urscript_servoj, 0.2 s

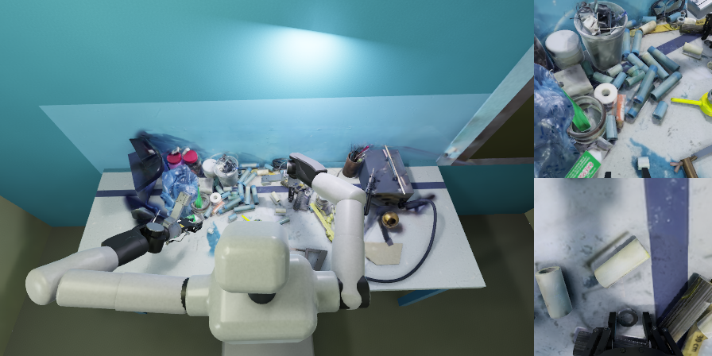R joints 83 14 -124 -49 45 34 52, 521 -130 12, 0 0 -100, 99 -16 0, 31. L joints 8 107 33 -127 -84 8 5, 350 288 125, 53 -31 -79, -50 -87 1, 37. Camera -146 -17 1268, 53 0 -85, -2 -100 -1
servoj([1.4548, 0.2411, -2.1632, -0.8623, 0.7808, 0.5931, 0.9016]) # right
rq_move(144) # right
servoj([0.1456, 1.8704, 0.5742, -2.2216, -1.4716, 0.1402, 0.0853]) # left
rq_move(121) # left

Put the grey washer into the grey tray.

rq_move(255) # right
rq_move(119) # left
